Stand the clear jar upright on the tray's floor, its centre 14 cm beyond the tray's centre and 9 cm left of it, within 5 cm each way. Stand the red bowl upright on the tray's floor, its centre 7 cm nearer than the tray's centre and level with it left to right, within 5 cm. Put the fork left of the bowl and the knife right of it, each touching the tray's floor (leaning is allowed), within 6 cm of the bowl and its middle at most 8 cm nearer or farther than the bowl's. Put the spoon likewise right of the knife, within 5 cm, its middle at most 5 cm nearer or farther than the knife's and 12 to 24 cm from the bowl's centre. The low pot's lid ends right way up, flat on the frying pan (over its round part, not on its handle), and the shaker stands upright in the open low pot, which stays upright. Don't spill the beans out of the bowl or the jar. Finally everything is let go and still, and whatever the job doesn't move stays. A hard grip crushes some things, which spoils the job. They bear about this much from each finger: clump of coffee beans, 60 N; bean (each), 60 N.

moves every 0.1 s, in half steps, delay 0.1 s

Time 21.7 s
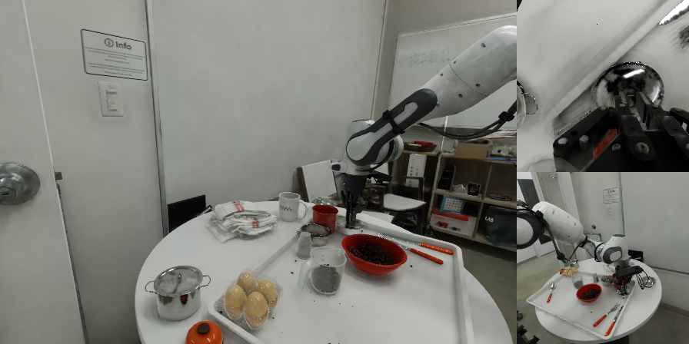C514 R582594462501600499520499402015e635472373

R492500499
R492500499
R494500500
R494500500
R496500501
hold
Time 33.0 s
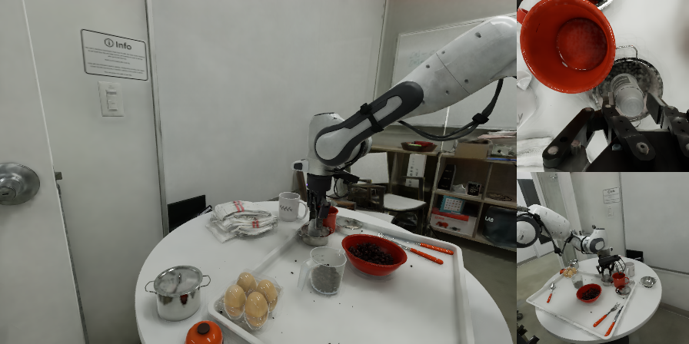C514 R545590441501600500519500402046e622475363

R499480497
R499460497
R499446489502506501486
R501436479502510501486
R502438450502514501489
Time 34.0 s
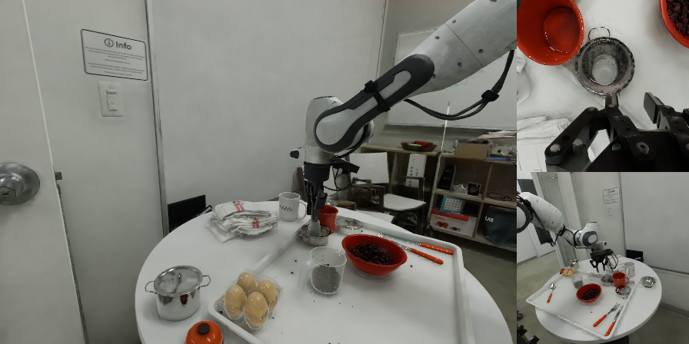C514 R540579431500600501513501401036e620462358

R529472396504516499500
R529472396504516499500
R530472398504516499500
R528472398507516498500
R528474398507516498500
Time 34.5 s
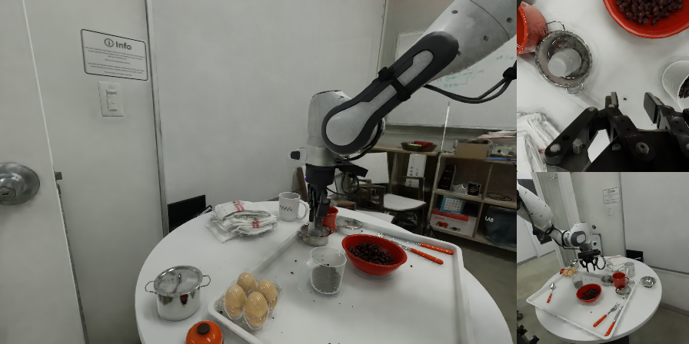C514 R539576413500600502507502400036e619450350

R526474397506514500500
R528476400506514500500
R529478402506514500500
R528480404508514501500
R528482410509514499500
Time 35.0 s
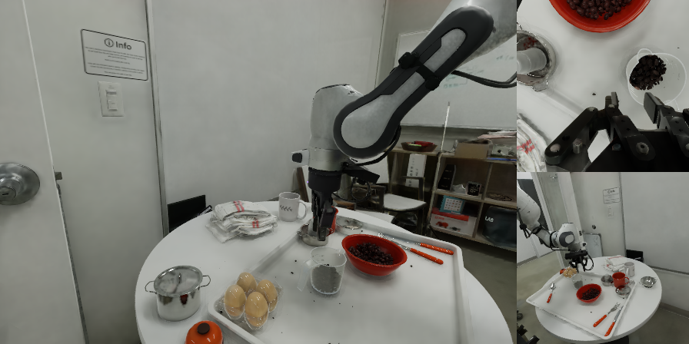C514 R537575395501600503501503400036e619443341

R529484432509512499500
R528488442508512501500
R528490455508514501500
R529492459506514500500
R527492463506512500500
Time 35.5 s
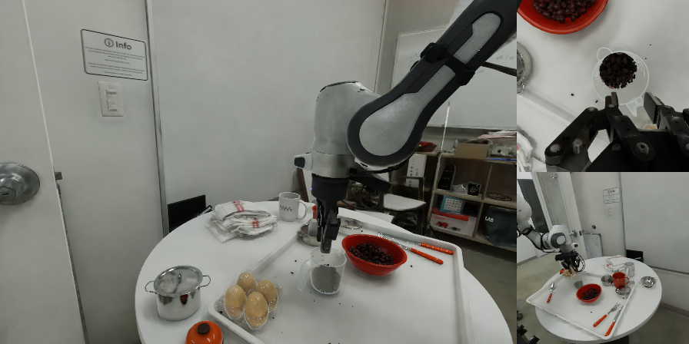C514 R537575383502600504496504400036e618439335

R525490468506510500500
R525494477508510503500
R525496481508510503500
R525500483508512501500
R525502483508512501500
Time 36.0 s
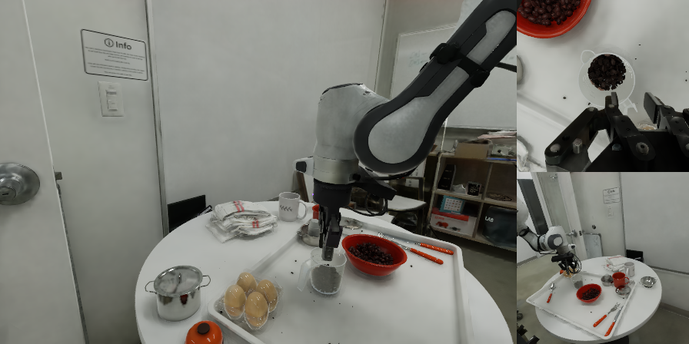C514 R537576378502600505492505400036e618438333

R522502484508510501500
R521500488506508502500
R521496494506506502500
R520494498506506502500
R520494498506506502500
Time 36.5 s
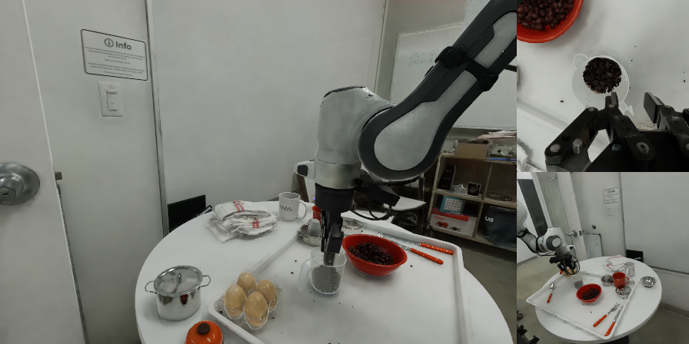C514 R538578377502600506490507401036e617438331

R520494498504506501500
R521494494
R517492493
R512492496
R508494496
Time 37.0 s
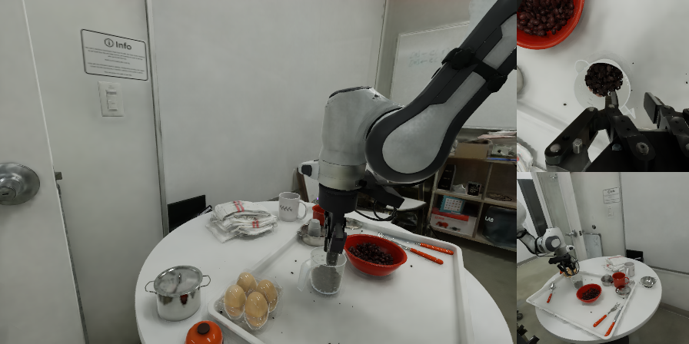C514 R539577377502600508487508401036e618437331

R503498499
hold
R497502501
R497504501
R497504501
R497504501
R497504501
R497504501
R497504501
R497504501
R495516503500504500500
R491530501500508500500
R490546503500506500500
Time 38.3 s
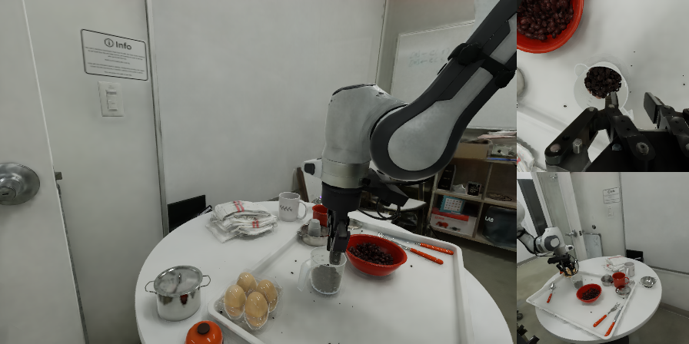C514 R541577376502600508486508401036e618436330

R490558505
R487556506
R487550508
R484534509
R484520509
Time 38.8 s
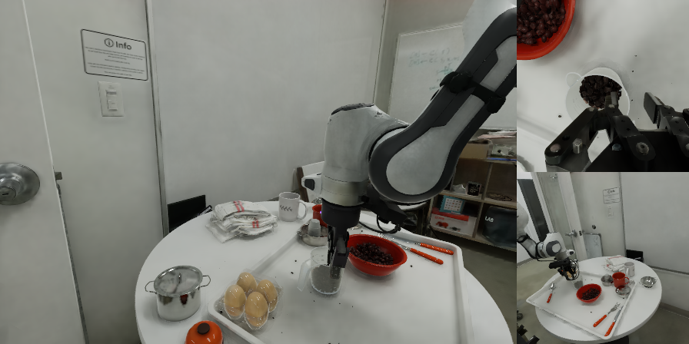C514 R541585376503600508485508401036e615441331

R485508508
R487504508
R489504507
R492506506
R495506503500502500465
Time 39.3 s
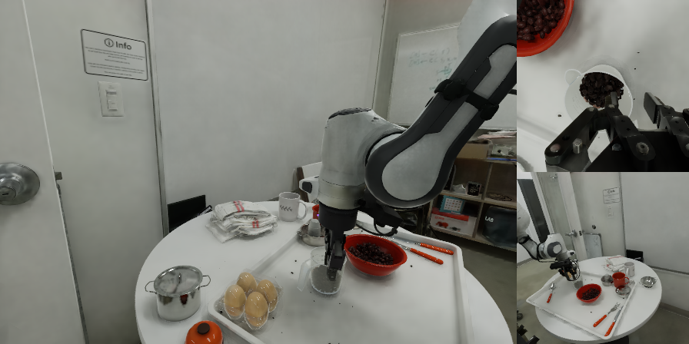C514 R540587377502600509485509402036e614442332

R497506501500502500465
R500504500500502500468
R500504500500502500477
R500502500500500500486
R501502498500500500494
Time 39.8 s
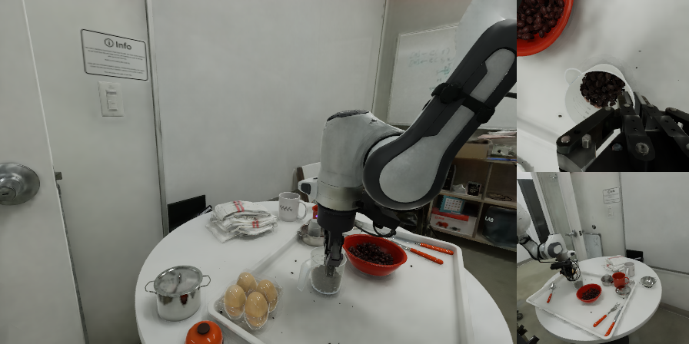C514 R540588377502600509484509402005e614443332

hold
hold
R497482501
R496464505
R483454526
R473448544
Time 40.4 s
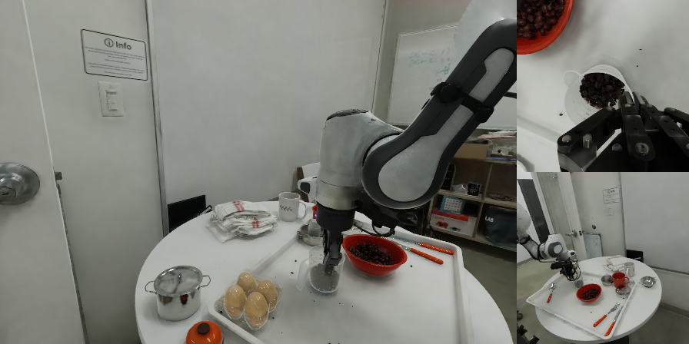C514 R539587378501600509484509402004e614443332

R469458553
R469472555
R472488552
R481502538494496498497
R485514526494496498497
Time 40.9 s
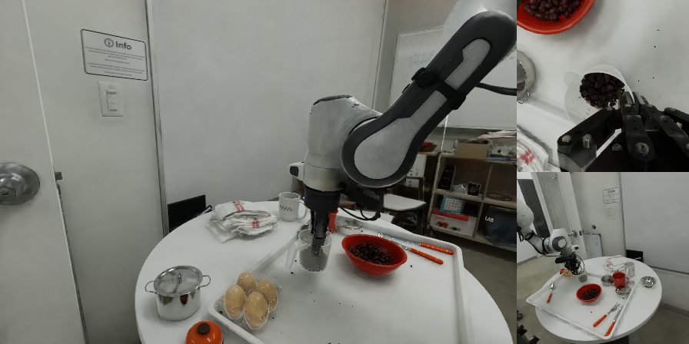C514 R533581387501599511482511402004e614445334

R488520517494494498497
R488520511494494498497
R489518507494494498497
R492514506494496498497
R494512504494496498497
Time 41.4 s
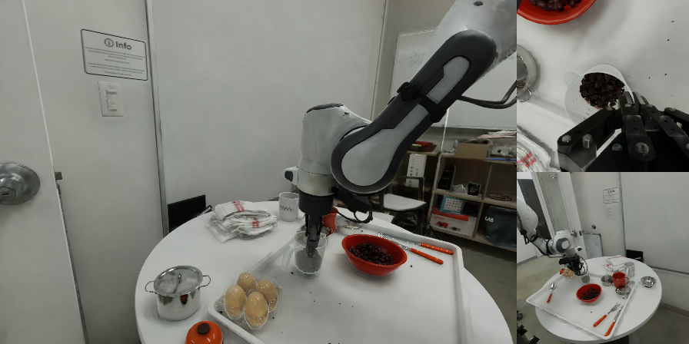C514 R531585390502599511482511402004e612450336

R497512503494496498497
R497510501494496498497
R498506499494496498497
R499500497494496498497
R501496498494496500497
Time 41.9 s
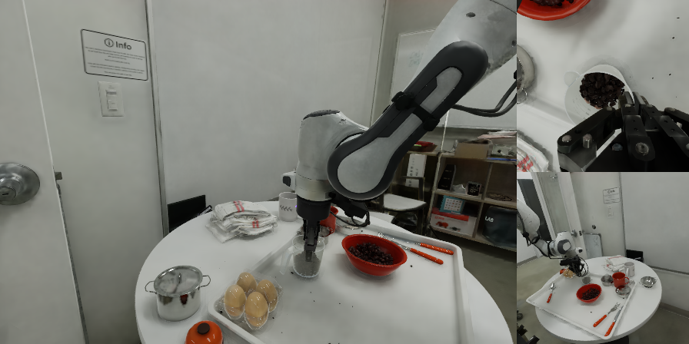C514 R530588391502599511482511402004e611452337

R501496496494496500497
R501496496494496500497
R501496496494496498497
R503496497494496498497
R501498498
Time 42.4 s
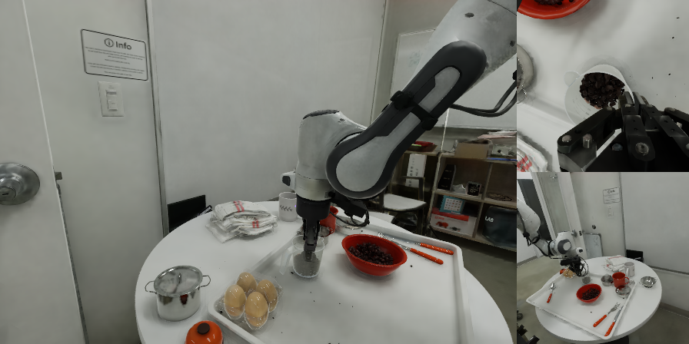C514 R530588391502600510483510402004e611452337

hold
hold
hold
hold
hold
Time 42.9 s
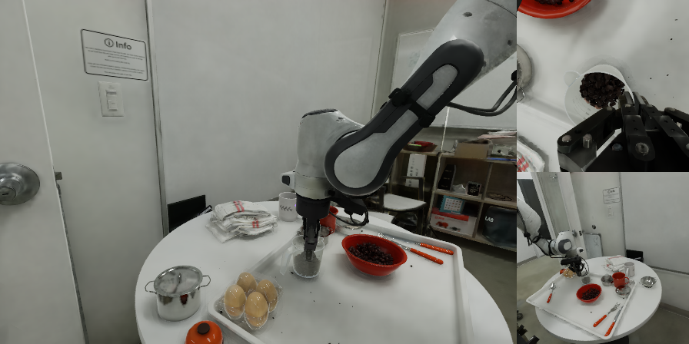C514 R530587391502600508484508402004e611452338

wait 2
R502498501502500501529
R502498501502500501529
R502498501502500501526
R502498501502500501517
R501476498502500501509
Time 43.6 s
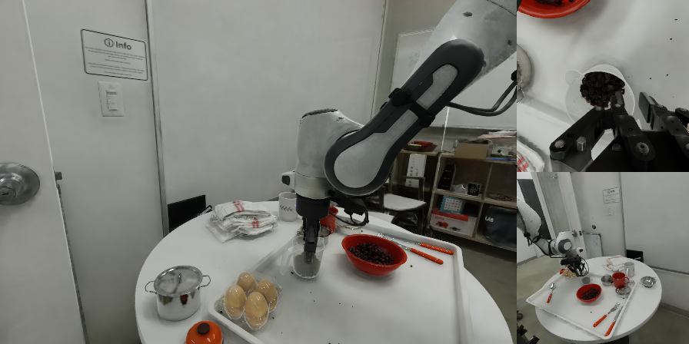C514 R530587391502600508484508402028e611452338

R501454496
R511440493507504498500
R527432490512508496500
R562444485515510492500
R591458480518514491500
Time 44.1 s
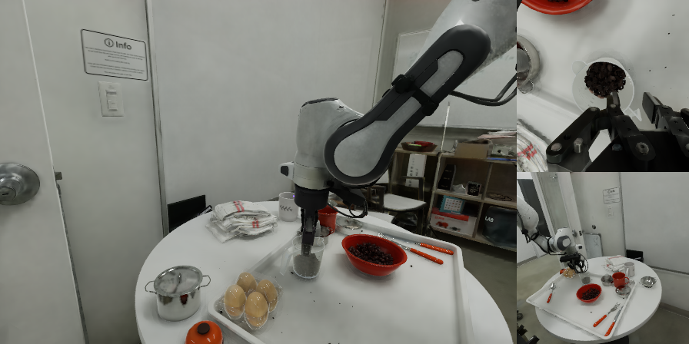C514 R529581391501599511483511402033e612449336

R613474479517514493500
R620484482516512495500
R625490481516512497500
R623494480513510498500
R620496477513510500500
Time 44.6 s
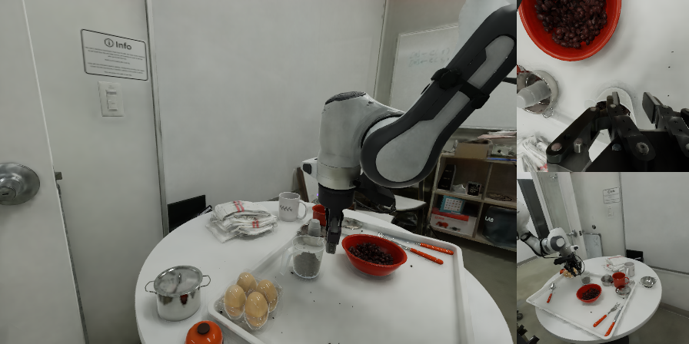C514 R545579390507598519478520405033e616439330

R613498477513510500500
R587496479510508501500
R574498481510508501500
R563500483510508501500
R558502486510508501500
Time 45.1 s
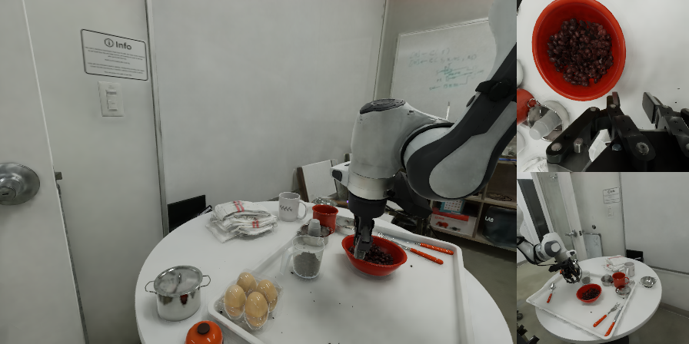C514 R561581389510596525475526407033e618434326

R553502488508506501500
R540498488508506503500
R530500491508506503500
R525502494508506503500
R523506493508506501500
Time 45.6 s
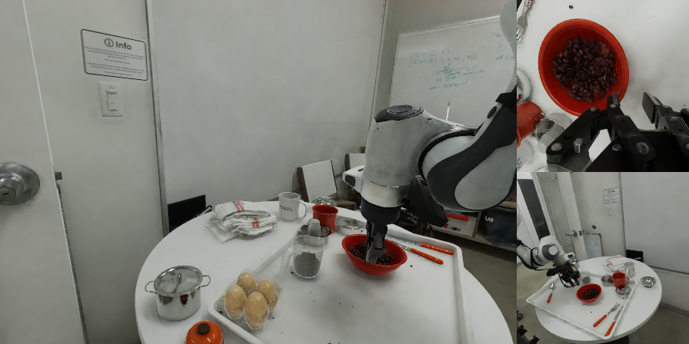C514 R567582389511595529472531409033e618434323

R523510495508506501500
R520514496508506501500
R519516500508504501500
R515512499508504503500
R513508500506502502500
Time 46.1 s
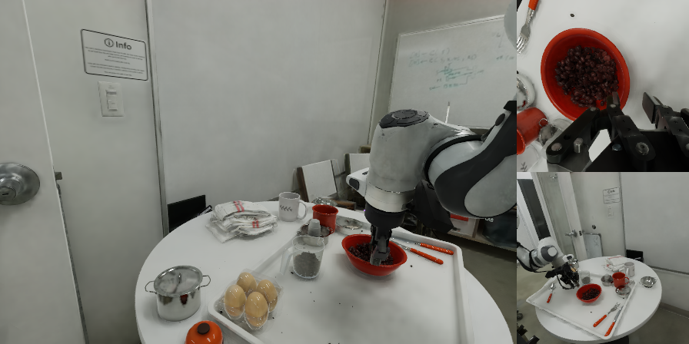C514 R570584389513594531470534411033e617434321

R510506497
R508502496
R508502496
R508502496
R508502496
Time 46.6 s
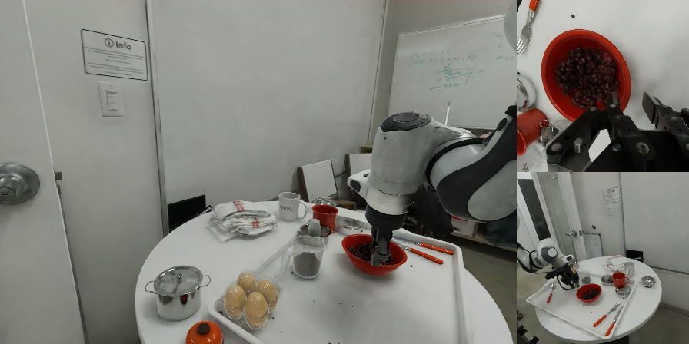C514 R570585389513594532470535411033e616435320

R506502496
hold
hold
hold
hold
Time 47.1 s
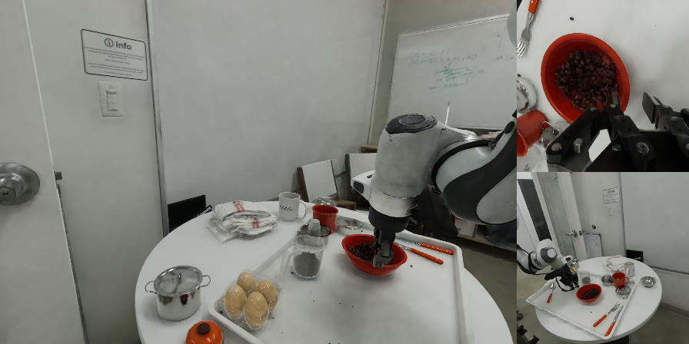C514 R571585388512594533469535412033e615436320

hold
R501518509
R503538516
R506552521
R506560527
R499548523
R490534518
R486522510
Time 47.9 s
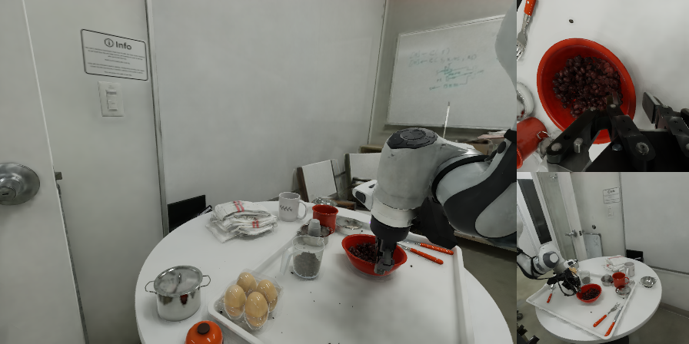C514 R574591391513593534470536412033e613440321

R484514505
R484510503
R486510504
R489512502497502503468
R492512504497502501468
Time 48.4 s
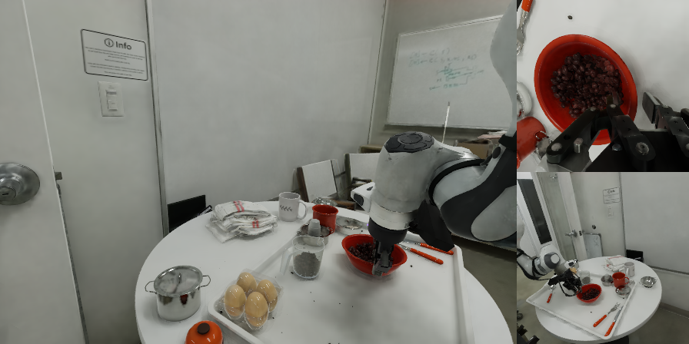C514 R573593392512593534470536412031e612441322

R495510503497502501471
R497506503498502499480
R498504499500500500489
hold
hold
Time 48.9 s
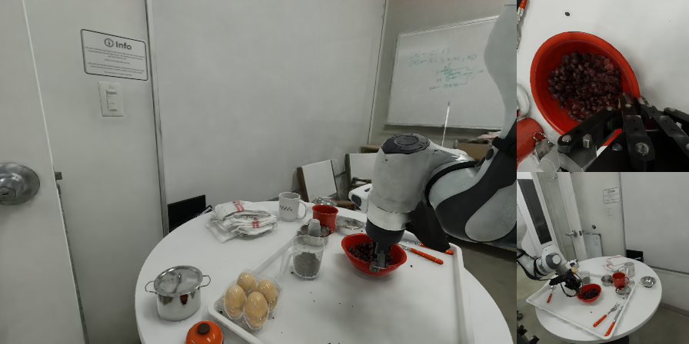C514 R572594392512594533469535412004e612442324

hold
R500482494
R499464489
R501452466
R503442446
R512444422
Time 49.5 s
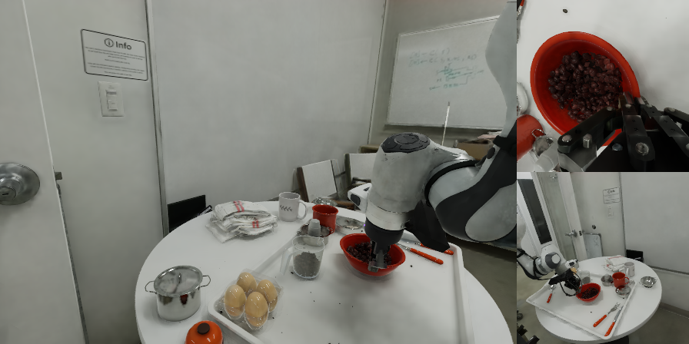C514 R571593391511594533470535411004e612441322

R519450407
R526460424
R527472433
R529480444
R527486450
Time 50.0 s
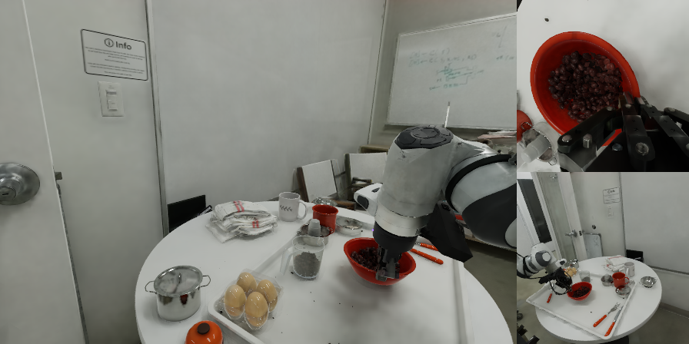C514 R570590377511594533470535411004e613437314

R524484462
R520490471
R519492481
R517496487
R516500489
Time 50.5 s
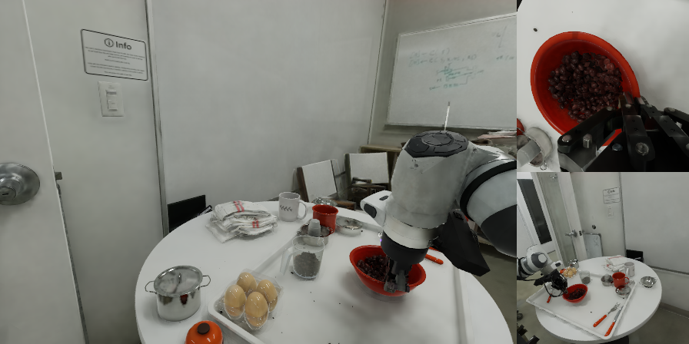C514 R571591371512594533470535411004e613437311

R514502490
R511506491
R509510492
R508510494
R508504496
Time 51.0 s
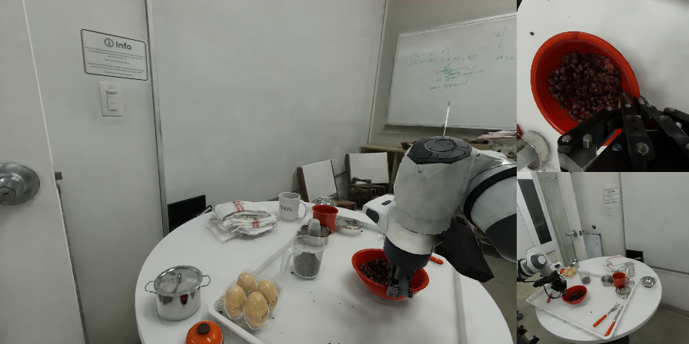C514 R572593370513594533470535411004e612438310

R505498497
R503496497
R503496497
R503496497
R505496497
R505496497
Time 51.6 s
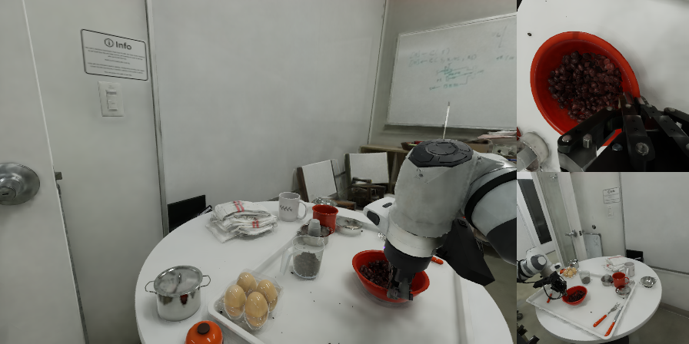C514 R572594369512594533470535412004e612439310

R506496500
R506496500
R504496499
R504496501
R502496501
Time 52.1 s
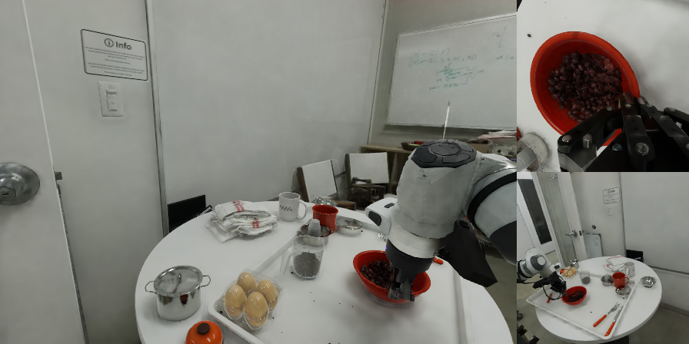C514 R573594369512593533469535412004e612438309

R501496503
R499496502
R497496501
R498496499
R498496499
R498496499498500499532
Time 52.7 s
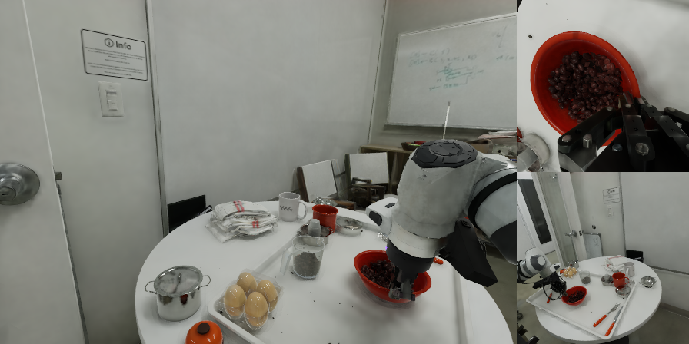C514 R573594369512593534469536412004e612438309

R498496499498500499532
R500496500498500499529
R502498501498500499521
R503482492499500497513
R501464485
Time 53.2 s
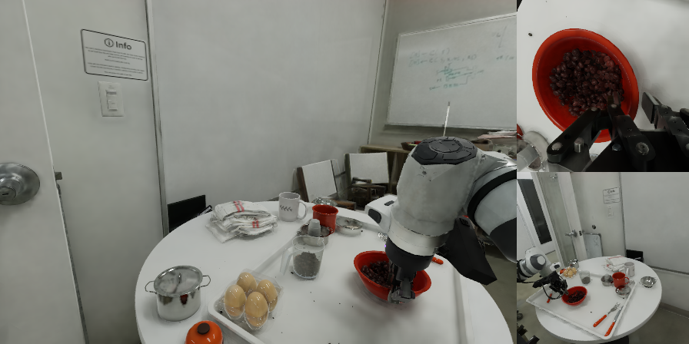C514 R572593369511594533469535412033e613437309

R504452487496506501500
R508446488492512504500
R528452510490518505500
R547460529487522506500
R562472546487522506500
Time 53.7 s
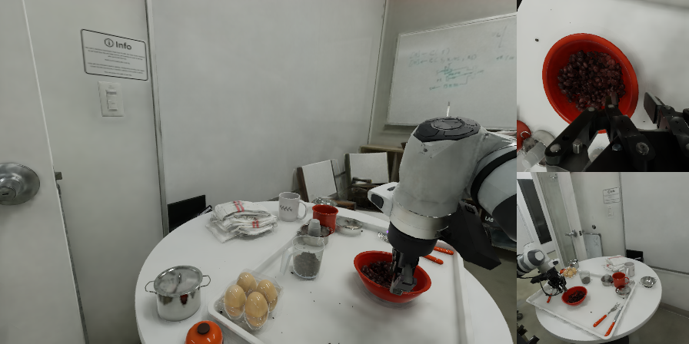C514 R573586369511595530463532413036e618432311

R569482553487518506500
R566490554487514506500
R560494552489512507500
R558498553491510508500
R556500553491508508500
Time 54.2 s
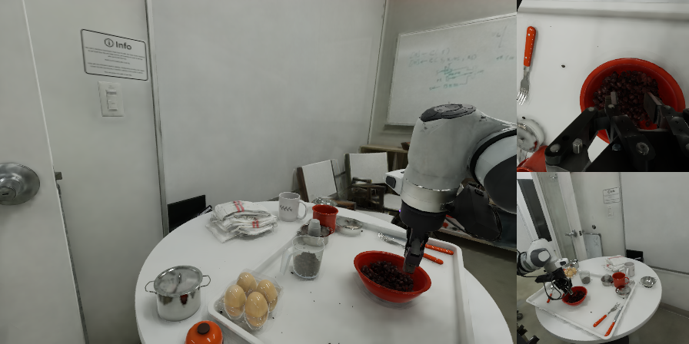C514 R586582381512596523450526417036e624427322

R554502554491508508500
R553504556490510509500
R552504558490512509500
R554504558490512509500
R552502560490512509500
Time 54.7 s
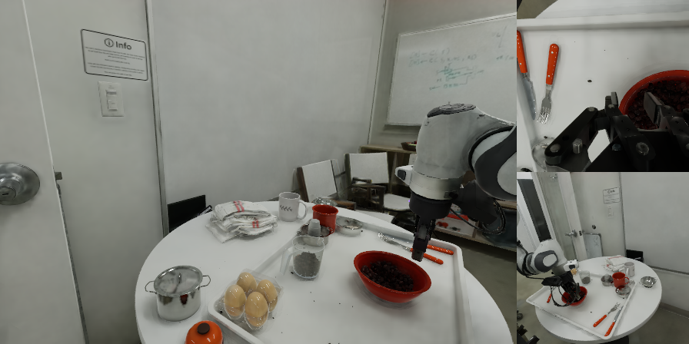C514 R599583393511598517442521421036e630426332

R552502560492512510500
R548504563493510508500
R548506565493510508500
R545512566493510508500
R545516568493510508500
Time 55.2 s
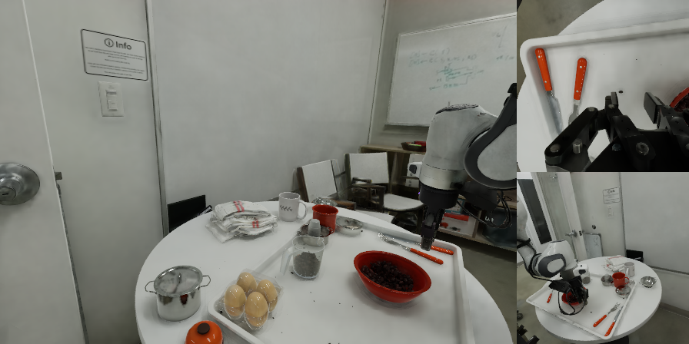C514 R611583404508599512434514426036e639425343

R546524569491512508500
R543530565491512508500
R528532549492508506500
R518542542490510505500
R510548533490510505500
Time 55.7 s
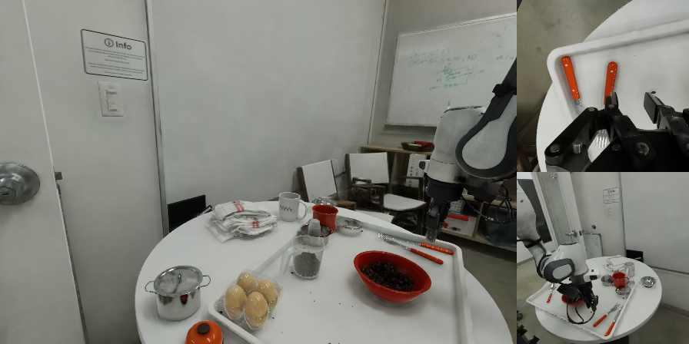C514 R622583415505600508427509432036e646426351

R506550532490510505500
R507548530492508504500
R502540524493506502500
R496540518493504502500
R491538514492504504500
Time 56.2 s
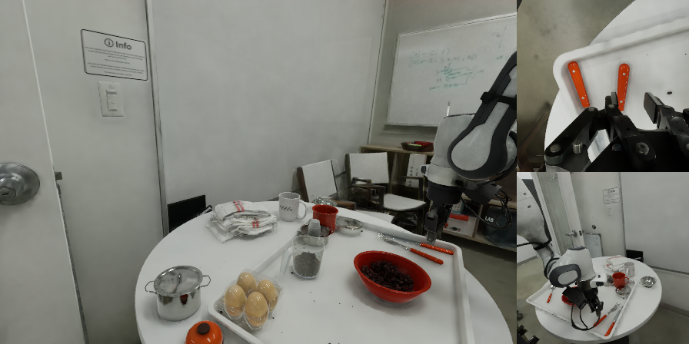C514 R625588419503600504422505437036e649430357

R490540511492504504500
R494540513492504504500
R496542511492504504500
R494540511494504504500
R492534510495502503500
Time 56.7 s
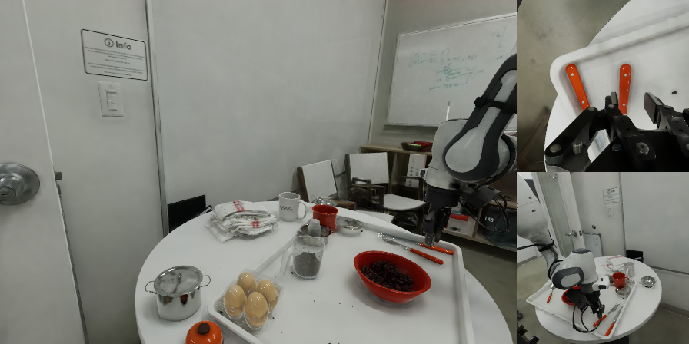C514 R626591420501600502420502440036e649432360

R490528509
R489524507
R489522507
R490520505
R494518506
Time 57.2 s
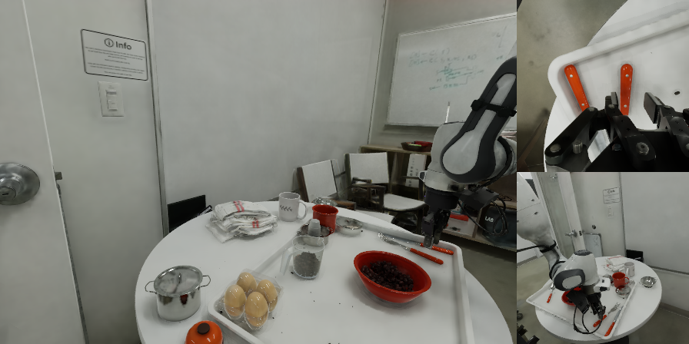C514 R625593420501600501419501441036e650434361

R496514505
R499508504
hold
hold
R501496498
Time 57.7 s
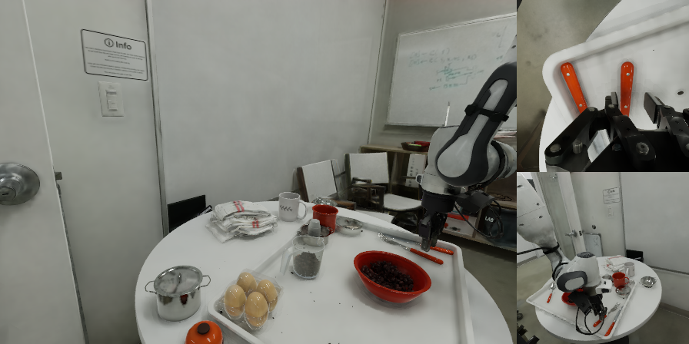C514 R625595421501600500420500441036e649436363

R501496498
R501496498
R501496496
R501496496
R501496496
R501496498
R501496496
R501512498
R502528501500498500500
R502540501
R501550503
R498544506
R496534511
R495524515
